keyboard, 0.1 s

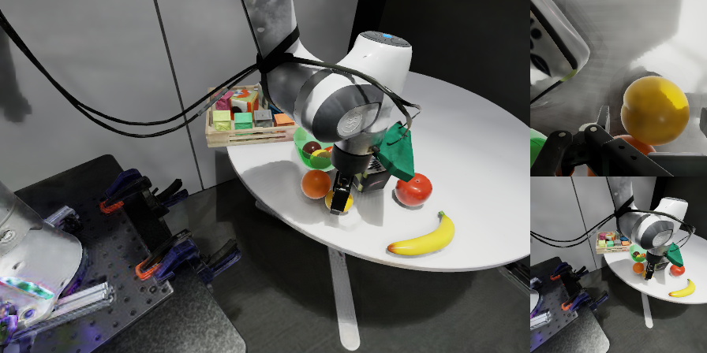R 168 463 386, 0 100 1, -34 1 -94, 84. Camera 493, 0 71 70, 100 0 0

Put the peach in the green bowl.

> x40
